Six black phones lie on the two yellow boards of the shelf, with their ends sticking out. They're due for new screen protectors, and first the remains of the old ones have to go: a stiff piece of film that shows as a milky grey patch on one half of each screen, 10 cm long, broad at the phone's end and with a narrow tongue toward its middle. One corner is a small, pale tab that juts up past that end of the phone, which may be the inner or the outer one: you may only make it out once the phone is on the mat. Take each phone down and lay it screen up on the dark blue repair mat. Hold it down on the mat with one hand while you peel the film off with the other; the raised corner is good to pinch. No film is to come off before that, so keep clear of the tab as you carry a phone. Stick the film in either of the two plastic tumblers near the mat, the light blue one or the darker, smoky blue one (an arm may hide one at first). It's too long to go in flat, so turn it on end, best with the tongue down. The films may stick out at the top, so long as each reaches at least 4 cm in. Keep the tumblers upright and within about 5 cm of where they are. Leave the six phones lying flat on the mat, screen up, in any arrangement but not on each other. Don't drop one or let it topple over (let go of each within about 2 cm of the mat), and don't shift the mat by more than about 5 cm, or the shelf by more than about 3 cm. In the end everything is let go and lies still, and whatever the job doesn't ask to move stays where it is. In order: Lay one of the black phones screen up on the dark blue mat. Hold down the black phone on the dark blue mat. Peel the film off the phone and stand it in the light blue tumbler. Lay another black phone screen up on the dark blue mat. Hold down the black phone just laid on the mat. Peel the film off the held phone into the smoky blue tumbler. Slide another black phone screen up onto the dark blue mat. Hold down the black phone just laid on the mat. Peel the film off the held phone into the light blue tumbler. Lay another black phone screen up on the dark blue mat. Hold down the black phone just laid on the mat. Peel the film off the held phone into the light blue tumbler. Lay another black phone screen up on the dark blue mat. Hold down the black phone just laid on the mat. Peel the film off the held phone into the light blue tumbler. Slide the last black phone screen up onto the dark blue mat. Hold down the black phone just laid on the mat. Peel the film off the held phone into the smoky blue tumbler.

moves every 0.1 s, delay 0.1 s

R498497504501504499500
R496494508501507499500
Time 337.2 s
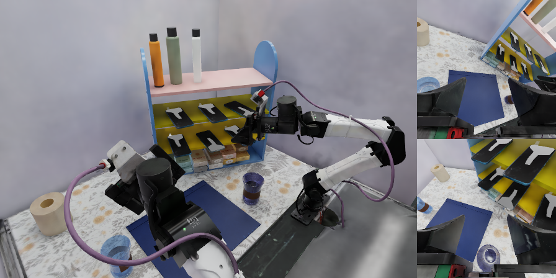C533 R527620440413520544547513587086 L464605367455515588572447545086

R492488517502515498500
R489478525503521498500
R488468530504526500500
R489464534505529501500
R492466535505531500500
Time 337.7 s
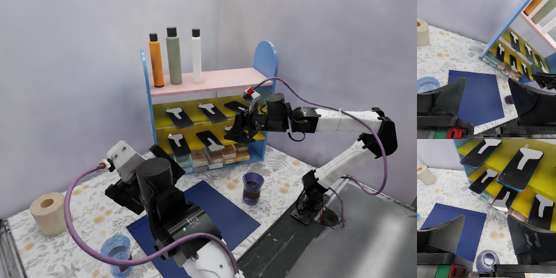C533 R522618445422525557560506579086 L464605367455515588572447545086

R494467536505532500500
R495465536505532501500
R495466536505532502500
R494471539504528503500
R492476542503524504500
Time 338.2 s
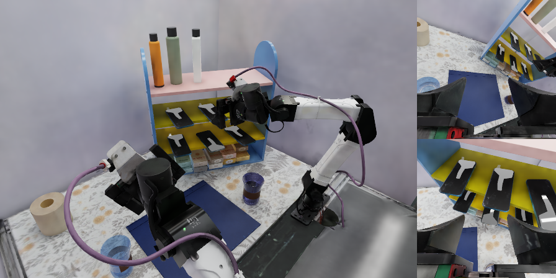C533 R513608457448522582584499554086 L464605367455515588572447545086

R494481540503519504500
R495487541502514504500
R494491537502509504500
R493490532502506505500
R492493524502503505500
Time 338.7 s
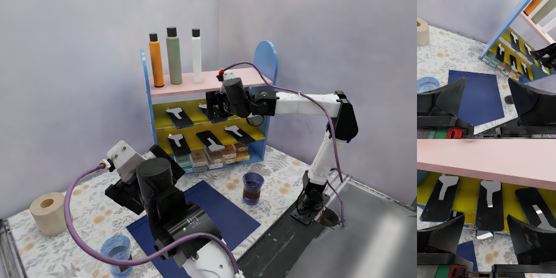C533 R510609472463521590592497539086 L464605367455515588572447545086

R492495516502500504500
R493496512502500503500
R495500510
R496503509
R497507507500500499500
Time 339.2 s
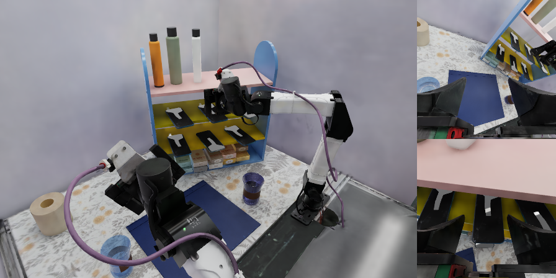C533 R508609476463519591592499538086 L464605367455515588572447545086

R498509506
R499510505
R499512505500500498500
R499508505
R499504505
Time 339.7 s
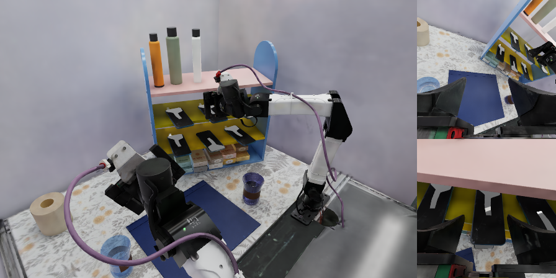C533 R508612476463521590592498539086 L464605367455515588572447545086

R499502504
R499501504
R500502504
R500502504
R500502503
R499501502
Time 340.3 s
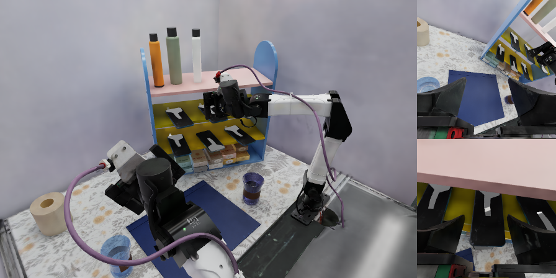C533 R508613477463520591592498538086 L464605367455515588572447545086

hold
hold
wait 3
R502500503499501500500
R503502505498502499500
R503501504
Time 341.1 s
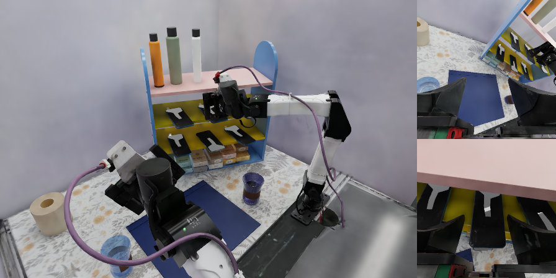C533 R508613478464521591593497538086 L464605367455515588572447545086

R501501502
R500498499
R500496499
R500495499
R500495499
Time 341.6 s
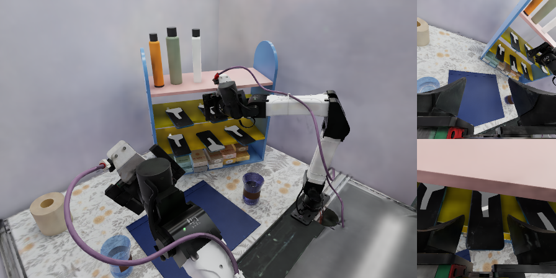C533 R509615479465522591593495537086 L464605367455515588572447545086

R500494499
R500494499
R500496499
hold
hold
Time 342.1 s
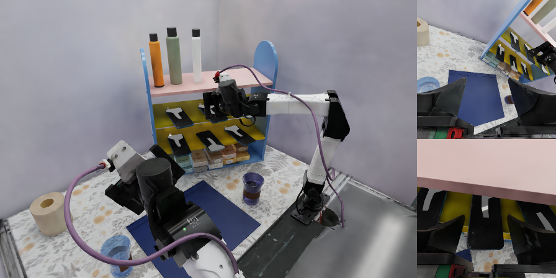C533 R509614479465523591593497537086 L464605367455515588572447545086

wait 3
R500503499
R500507499501500501500
R500513499
R500520499
R501523499
R501519499
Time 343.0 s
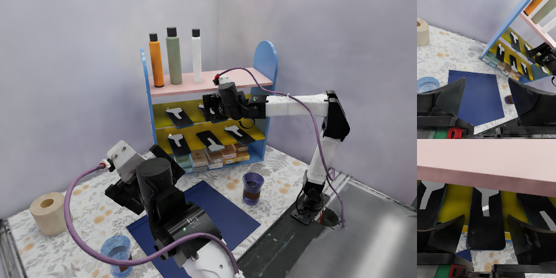C533 R509618479465523591593496537086 L464605367455515588572447545086

R501511499501500502494
R503511499501500500494
R504510499500500499471
R505510498500500498474
R505507498500500497477
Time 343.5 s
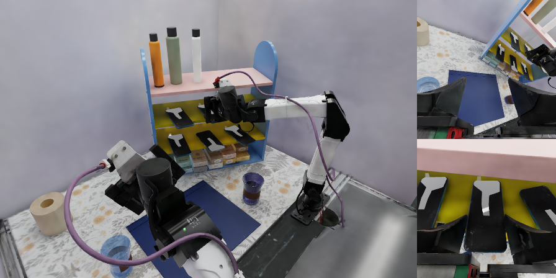C533 R508618479464521591593499537074 L464605367455515588572447545086

R505504498500500497476
R505494498500500497476
R506484497500500497490
R509475489500500497490
R512466482
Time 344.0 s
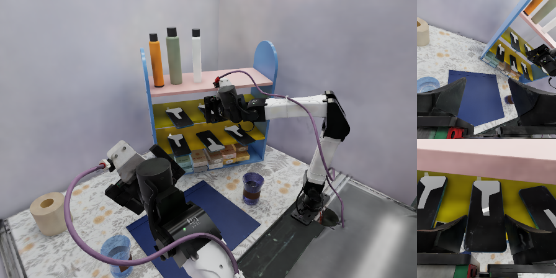C533 R509618479465523591593497537074 L464605367455515588572447545086

R515466469501498501490
R520467461502498503490
R524470467502499505490
R526475468503499506490
R526485468502498504490
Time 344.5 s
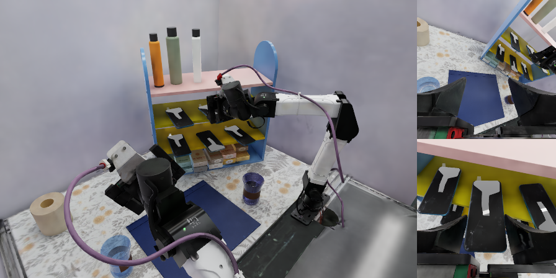C533 R511610465457524587589496545074 L464605367455515588572447545086

R525494465502497502490
R518502461501493501490
R514506461502491502490
R511509463502490502490
R505512464502488503490
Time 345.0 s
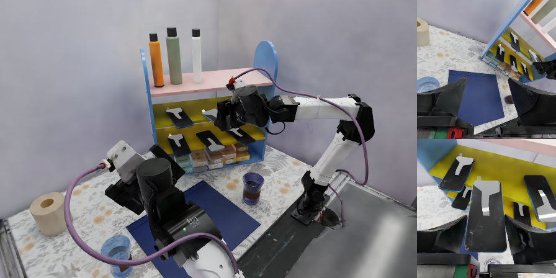C533 R517613448445525580581495558074 L464605367455515588572447545086

R499510465501486504490
R495508470501487505490
R490508468501484506490
R486510466501481506490
R487508469500482506490
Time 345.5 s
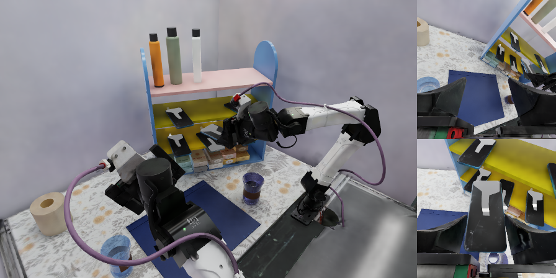C533 R516621435431526568569494572074 L464605367455515588572447545086

R485507466500481506490
R483506464500480507490
R484505466500481508490
R484507464500480507490 L499505498497500500493
R483506463500479508490 L499509496494499500493
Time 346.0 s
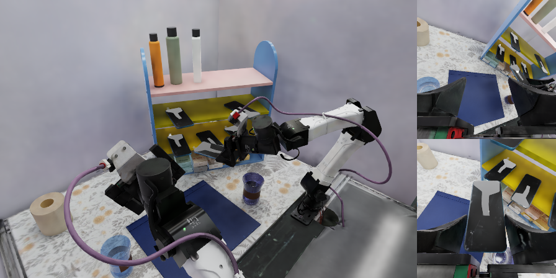C533 R513630425419528552552494585074 L464605367455515588572447545085

R484502465499481509490 L499511495493499500495
R483503463499480509490 L498517491487499500485
R482504461499479509490 L496522487483498501485
R483503464499480508490 L496521486483498501490
R482507461500479507490 L495523483481498501484
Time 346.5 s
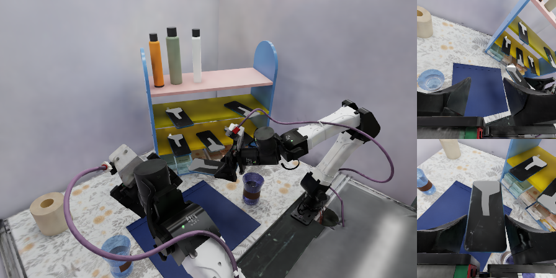C533 R509638413409528531532496595074 L464611366456526586571451551065

R481508459499478507490 L495525481480498500484
R482504462499480508490 L495521482482499501489
R483506459499478508490 L495525481481500499487
R483505458499477509490 L496527479480500498487
R484501460499479510490 L497522481482501498491
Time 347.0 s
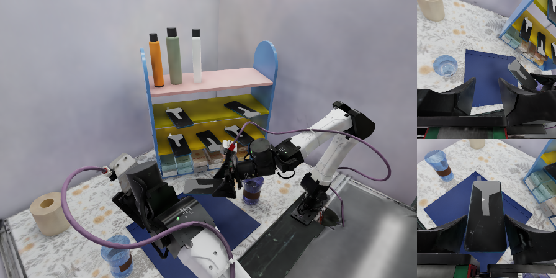C533 R505648400405531507507497600074 L462623359456548575568464563038

R483503458498478510490 L499525480482503496490
R483502456498477510490 L499527478482504494490
R484498460498479511490 L500524480484504494493
R485500458498477511490 L503526480486507491500
R485500456498476511490 L506528480488509489500
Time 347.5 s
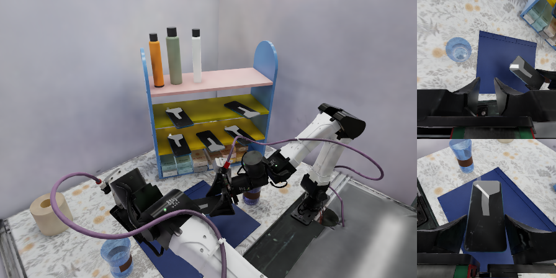C533 R500657388406532485484499599074 L460634352461568562566473570028

R486497460497478511490 L506525481490508489500
R486500458497477511490 L509530480492510485500
R485497456497476512490 L511536480494512482500
R484492458497478513490 L511534480496511482500
R483492458497478513490 L514535481501512481500
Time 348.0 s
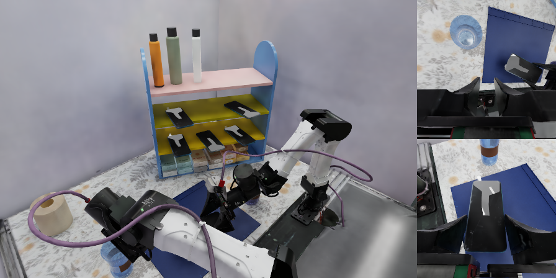C533 R498671377414536464462502592074 L458646343476581554562471573028

R481489458495477515490 L515533482506513481500
R480483462495479516490 L515529484507511482500
R483487468495481516490 L515526487512511484500
R486487474496484515490 L515521491515510487500
R486486478496486516490 L515519491517508489500
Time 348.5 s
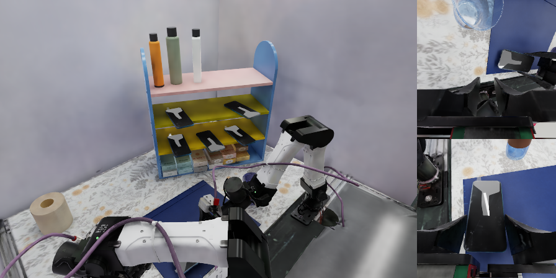C533 R496679367423535446444505583074 L458660334497582557558455567028

R486482481496489515490 L513511496514506492500
R487481486496490515490 L513506500515505494500
R487480489496492514490 L512503502515504495500
R488483491497493513490 L512504501515502494500
R488484493497494513490 L512503501513501494500
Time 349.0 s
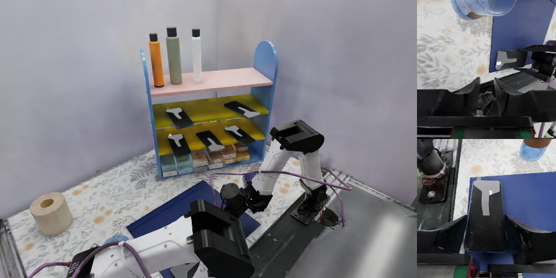C533 R495683363427531439437505577074 L459667329504575566556444561028

R489485494498495512490 L511500504512501495500
R490485495498496511490 L511496506511501496500
R490487496498496510490 L510496506511500495500
R491489496498496509490 L511497505511499494500
R491491497498495509490 L511498504512498494500
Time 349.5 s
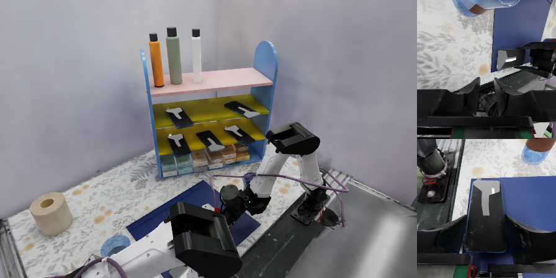C533 R494684363428528437435504576074 L459669328506572570556440557028

R492490497499496508490 L511496506511499494500
R493489497499497507490 L510493508509499495500
R493489497499497507490 L510490510508500496500
R493489497499498507490 L510489510508499496500
R493489497499498507490 L510489510507499496500
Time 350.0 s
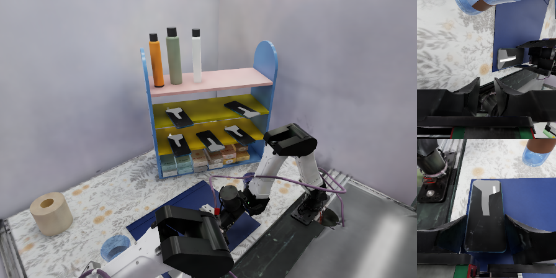C533 R494684362428527435434503575074 L459671326506569572555438555028

R494489498499498506490 L510489510507499495500
R494489498499498506490 L509491509506499495500
R495488498499498506490 L508493506505499496500
R495489499499499505490 L506495504503499497500
R496490499500500504490 L503498502
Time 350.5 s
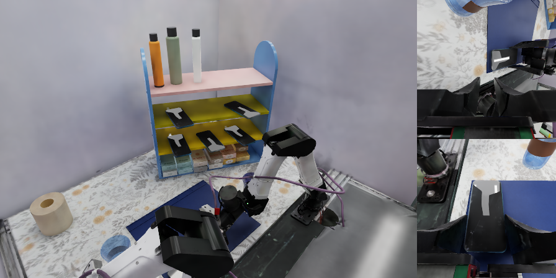C533 R493683362429524434432502573074 L462669329508564576552432551028

R497493499
R499496500
R499497500
R499497500
R500498500
R499497500
R500498500
R500498500
R500498500
R500498500
R500498500
R500498500
R500498500
R500498500
R500498500
hold
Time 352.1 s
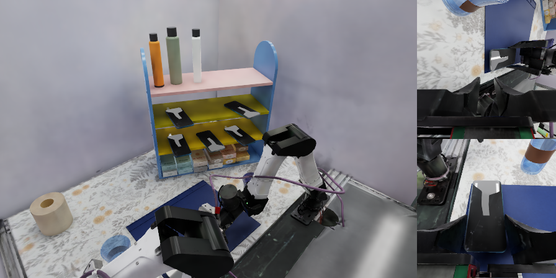C533 R492682362429523434432500573074 L462669329508564577552431551028

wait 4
R498506500
R496510499
R495515499
R495519498
R497524499
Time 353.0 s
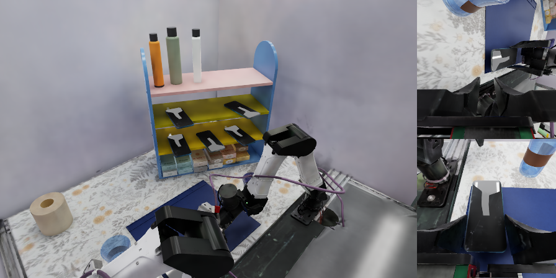C533 R491681361428521434432499573074 L462669329508564577552432551028

R500525499
R500520500500499499514
R499514500
R499510500499500500511
R502513500
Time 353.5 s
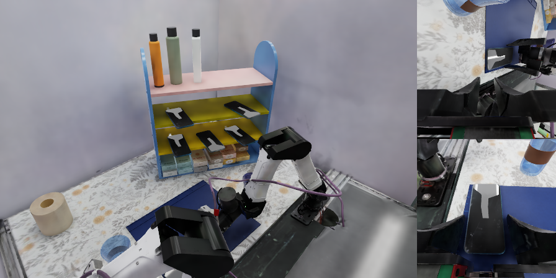C533 R490683361428520434432498573085 L462669329508564577552432551028

R504512501502500494500
R506507501503500492500
R503501499506500488493
R500494496510500485493
R495501493514500481482 L503506502
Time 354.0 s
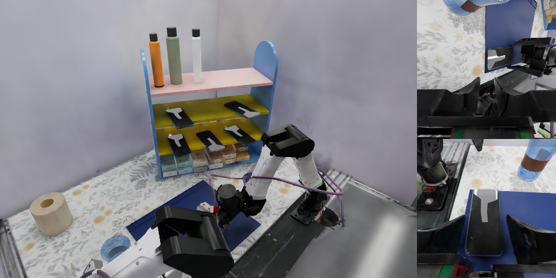C533 R488676361428520434432498573079 L462669329508564576552432551028

R497517490518501476487 L507513505
R502538491521501472479 L510520509
R508552496521501470487 L509522510500501501500
R511554501520501471491 L506520510
R513553506516502475500 L500514507
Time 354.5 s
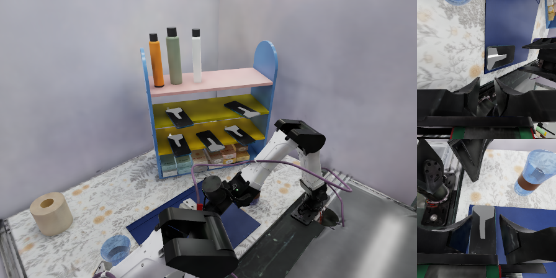C533 R481667354431537438432495573054 L467675332511564576551431551028

R513553505515501477490 L498511506501499503500
R514554504514501478490 L498508506501499503500
R511550501513500479493 L500508508
R511545501512500481500 L500506508
R511543502511500482500 L499505508
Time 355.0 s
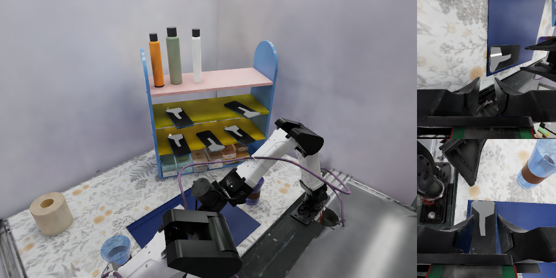C533 R480670354435550443433496574044 L469679333510565575552432552028

R512543502511500483500 L499504508503499502500
R512544502511500483500 L499504508503499502500
R512543502510500484500 L499503508503499501500
R513542503509500485500 L497500507503499501500
R514541505507500486500 L496498506504498501500
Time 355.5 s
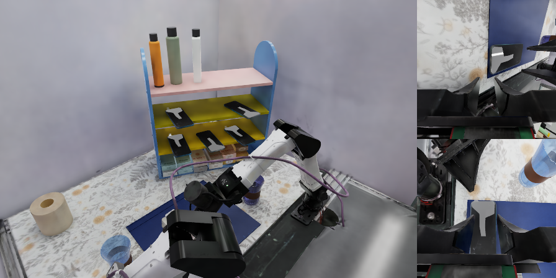C533 R479671353438558447433496574044 L471682334511566574552433553028

R514540505506499488500 L496497506504498502500
R513538504506499489500 L496497506504499502500
R512537503505499489500 L496497505504499501500
R511534503505500490500 L497497504503499501500
R509523502503500493500 L498498503
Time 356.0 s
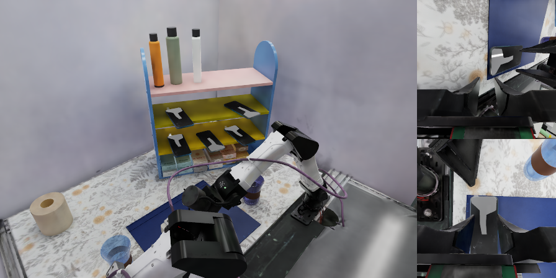C533 R481679354443565449432498574044 L470682335509565575553433552028

R504507501501500497500 L499499502
R500497499
R499496499
R499495499
R499495499
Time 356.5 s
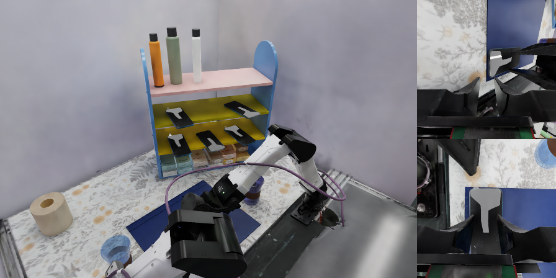C533 R483682354445568451433499574044 L469681336508564576553432551028

R499495499
R499496499
R499496499
R499496499
R498496499
R499496499
R499496499
R499496499
R499496499
R499496500
R499497500
R500497500
R500497500
R502501498
R504504496500499501500
R504510496 L506503504
R505516497 L513505509499499501500
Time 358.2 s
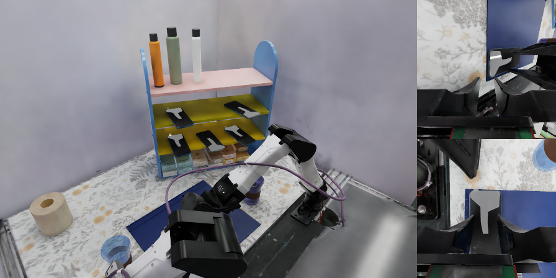C533 R482681353444566450433498574044 L470681336508564576553432551028

R508522501502499497500 L514507511
R510526505503500495500 L510506510499498502500
R516534508505500492500 L502504507500498502493
R520541510506500489500 L501504506501498500493
R521544511507501488500 L500503505501498501495
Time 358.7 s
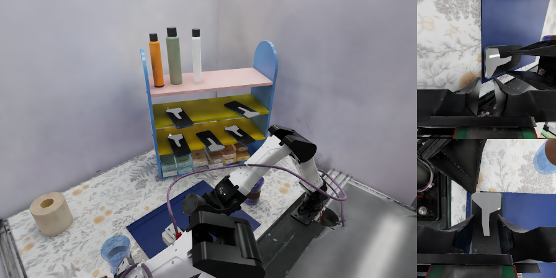C533 R482681353444565450432498573044 L475684338509566575553434552023

R522544512507501487500 L499502505
R523546512507501487500 L498502504502498502500
R524548513508501486500 L498501504502498502500
R523547513508501486500 L498501503
R522546513508501487500 L498500503
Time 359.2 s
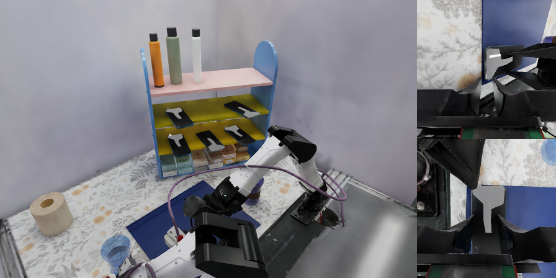C533 R485684354446568451432499573044 L476685339509566574552434553021

R523547513508501486500 L497500503
R524549514508501485500 L498500504
R525551515509501485500 L498500504
R525551514509501485500 L498500504
R525551514509501485500 L498499503502500502500
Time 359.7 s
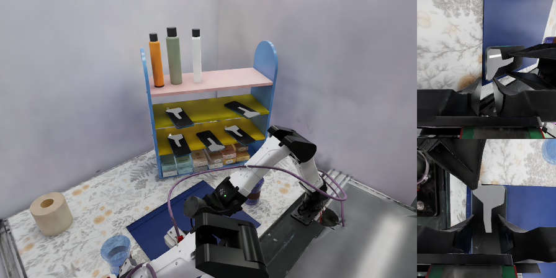C533 R485684354446568451432499573044 L476686339508567574552434554021

R525550514509501485500 L498499503503500502500
R525551515509501485500 L498498503503500502500
R525551514509501485500 L498498503
R525549514508501485500 L498499502
R525549514508501485500 L498499501
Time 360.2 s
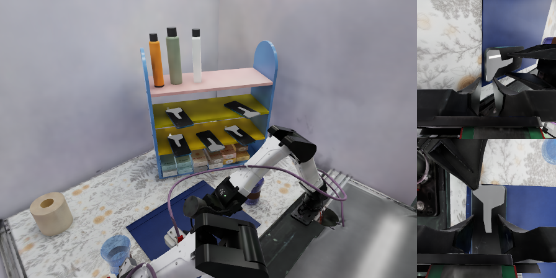C533 R485684354446568451432499573044 L476686340508566575552433553021

R525550514508501485500
R525550514508501485500
R525549514508501485500
R525549514508501485500
R525549514508501485500 L499501499499500500488
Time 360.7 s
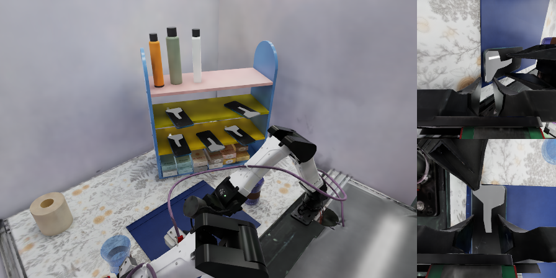C533 R485684354446568451432499573044 L475686340508565576553433552021

R525550514508501485500 L498502498499500500488
R525550514508501485500 L499502498499499499483
R525550514508501485500 L499502498499499499492
R525550514508501485500
R525550514508501485500
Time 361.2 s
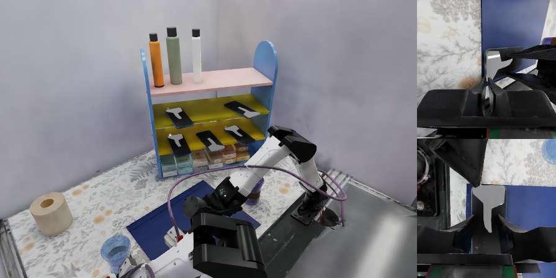C533 R485684354446568451432499573044 L475686340508565576553433552003

R525550514508501485500
R525550514508501485500
R525550514508501485500 L500498499
R525550514508501485500 L501495500
R525549514508501485500 L502490501
R525550514508501485500 L502485502
R525550514508501485500 L503481502
R525550514508501485500 L503477502
R525550514509501485500 L502475501
